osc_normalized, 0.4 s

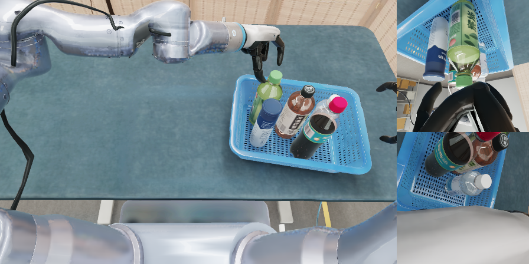R 319 -407 208, 44 36 -82, 84 15 52, 96, tips -16 77 132, -24 158 132, -27 83 82, -42 84 70, -57 82 62. L 436 -172 211, -43 -58 -69, 80 -60 1, 67, tips 19 86 127, 34 142 135, 32 80 79, 45 82 66, 61 82 59. Camera -12 -8 666, 51 1 -86, 4 -100 1

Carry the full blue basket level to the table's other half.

[0.028, -0.118, -0.140, 0.177, 0.168, -0.033, -1.00, 0.000, 0.000, 0.000, 0.000, 0.000, 0.000, 0.000, 0.000, 0.000, 0.000, 0.000, 0.000, 0.000, 0.000, 0.000, -0.042, 0.333, 0.061, -0.233, 0.177, -0.031, -1.00, 0.011, -0.059, 0.038, -0.006, 0.067, -0.008, 0.000, 0.000, 0.000, 0.000, 0.000, 0.000, 0.000, 0.000, 0.000]
